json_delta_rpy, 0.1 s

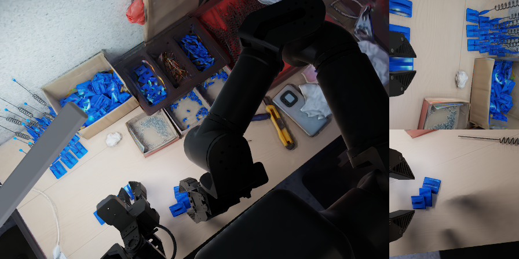R 197 19 93, 19 25 -95, -95 29 -11, 51. L 319 126 61, 60 -5 -80, 1 -100 7, 22. Camera 173 17 943, 18 -15 -97, -63 -78 0

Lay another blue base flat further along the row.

{"right": {"grip": 0.48}, "left": {"position": {"x": -0.5, "y": 0.1, "z": -8.4}, "rotation": {"roll": 0.7, "pitch": -0.1, "yaw": 0.0}, "grip": 0.10}}
